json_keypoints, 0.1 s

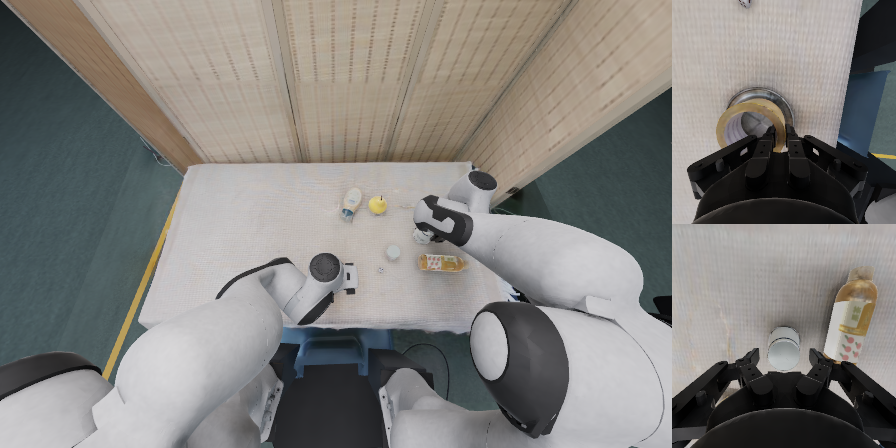R 551 -354 85, 0 0 -100, -100 -9 0, 78. L 321 21 59, 0 0 -100, -100 -9 0, 13. Camera 223 -11 875, 38 3 -92, 5 -100 -1
{"right": {"points": [551.2, -354.5, 205.3, 599.7, -349.5, 85.2, 501.9, -358.4, 85.5]}, "left": {"points": [321.0, 21.4, 179.0, 304.4, 19.5, 59.0, 337.5, 22.4, 59.0]}}

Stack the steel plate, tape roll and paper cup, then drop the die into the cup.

{"right": {"points": [552.0, -354.1, 197.3, 600.7, -348.5, 77.3, 503.0, -357.4, 77.3]}, "left": {"points": [323.4, 22.0, 172.1, 313.2, 20.9, 52.2, 333.2, 22.6, 52.1]}}
